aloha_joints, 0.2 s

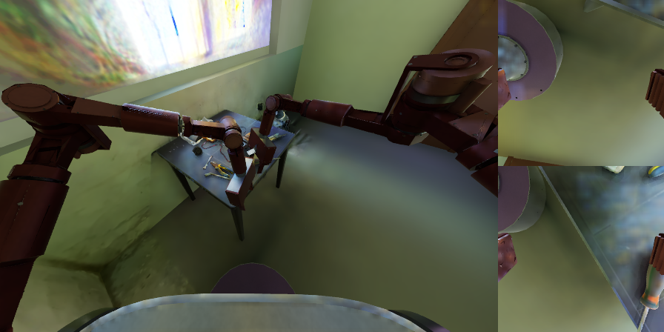R joints 18 98 -22 -38 126 79 -72, 613 -20 150, -12 20 -97, 92 38 -3, 92. L joints -32 85 24 -89 64 -65 35, 436 22 138, -3 -9 -100, 95 -33 0, 92. Base. Camera 141 -1 663, 67 2 -74, 1 -100 -2
[-0.561, 1.479, 0.422, -1.556, 1.124, -1.138, 0.609, 1.00, 0.317, 1.714, -0.384, -0.656, 2.191, 1.380, -1.249, 1.00, 0.000, 0.000, 0.000]

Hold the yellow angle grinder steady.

[-0.561, 1.479, 0.422, -1.556, 1.124, -1.138, 0.609, 1.00, 0.317, 1.714, -0.385, -0.656, 2.191, 1.380, -1.249, 1.00, 0.006, -0.007, 0.009]
